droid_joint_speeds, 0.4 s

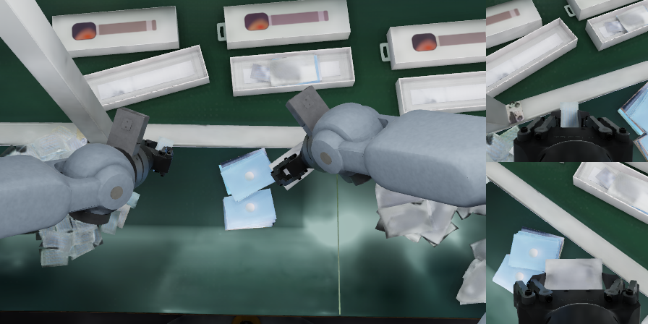R joints -119 -63 65 111 136 -29 17, 418 -91 85, 11 17 -98, 61 -79 -7, 82. L joints 126 44 -68 -120 -132 12 -35, 443 146 74, 38 -18 -91, -34 -94 4, 25. Camera 148 -2 1265, 22 0 -97, 2 -100 0

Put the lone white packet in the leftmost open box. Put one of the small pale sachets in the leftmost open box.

[-0.09, -0.37, 0.00, -0.58, 0.60, -0.13, 0.01, 0.27, 0.35, 0.43, -0.37, 0.51, -0.64, -0.66, -0.48, 0.86]
